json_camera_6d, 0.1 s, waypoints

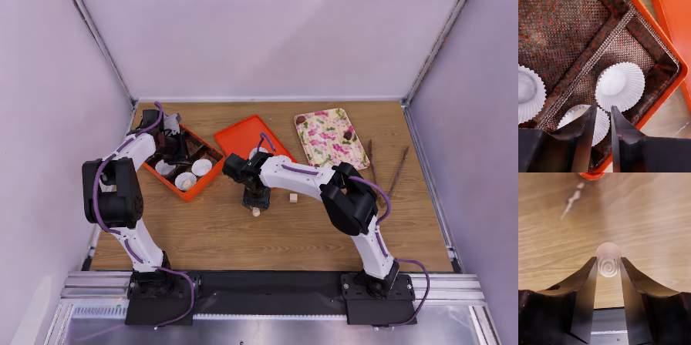R -7 110 984, 5 30 95, 99 14 -10, 26. L -245 -42 1053, 31 4 95, 94 -18 -29, 17. Camera 952, -2 -53 -85
{"right": {"position": [-0.007, 0.110, 0.984], "rotation": [0.163, -0.942, 0.292, 0.985, 0.139, -0.101], "gripper": 0.026}, "left": {"position": [-0.245, -0.042, 1.053], "rotation": [-0.154, -0.984, 0.093, 0.940, -0.175, -0.294], "gripper": 0.017}}

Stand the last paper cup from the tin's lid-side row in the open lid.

{"right": {"position": [-0.007, 0.128, 1.013], "rotation": [0.166, -0.940, 0.298, 0.985, 0.141, -0.103], "gripper": 0.019}, "left": {"position": [-0.245, -0.044, 1.064], "rotation": [-0.084, -0.986, -0.146, 0.921, -0.021, -0.388], "gripper": 0.017}}
